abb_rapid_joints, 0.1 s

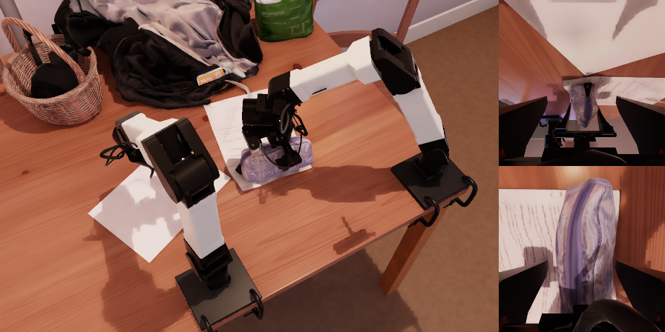R joints 57 121 87 -57 1 -26, 207 16 35, -1 -2 -100, -99 16 1, 78. L joints 8 93 56 -65 38 107, 232 233 92, -9 -63 -77, 99 -14 -1, 88. Camera -439 461 1146, 49 -27 -83, -49 -87 0
T_ROB_R: MoveAbsJ [56.6,120.7,86.7,-56.9,1.2,-25.8], vmax, fine, tool0;
T_ROB_R: g_MoveTo 77.9;
T_ROB_L: MoveAbsJ [8.3,92.8,56.0,-65.3,37.6,106.6], vmax, fine, tool0;
T_ROB_L: g_MoveTo 87.8;

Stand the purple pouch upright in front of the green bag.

T_ROB_R: MoveAbsJ [56.7,121.1,87.3,-57.6,1.2,-25.7], vmax, fine, tool0;
T_ROB_R: g_MoveTo 37.0;
